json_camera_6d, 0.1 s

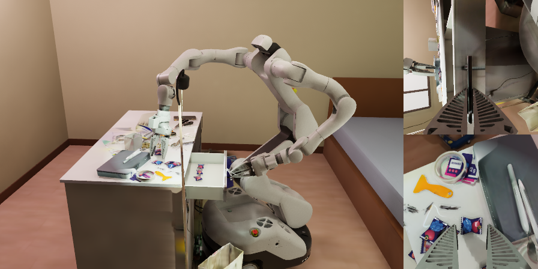R -233 109 1871, -15 98 12, -86 -19 48, 65. L 162 207 1868, -93 33 19, 37 88 29, 9. Camera 896, 0 -94 -34
{"right": {"position": [-0.233, 0.109, 1.871], "rotation": [-0.492, 0.036, -0.870, -0.858, -0.191, 0.477], "gripper": 0.065}, "left": {"position": [0.162, 0.207, 1.868], "rotation": [0.078, -0.339, 0.937, 0.371, 0.882, 0.289], "gripper": 0.009}}

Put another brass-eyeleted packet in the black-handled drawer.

{"right": {"position": [-0.234, 0.113, 1.865], "rotation": [-0.491, 0.035, -0.870, -0.859, -0.183, 0.478], "gripper": 0.067}, "left": {"position": [0.161, 0.207, 1.868], "rotation": [0.079, -0.340, 0.937, 0.371, 0.882, 0.289], "gripper": 0.006}}
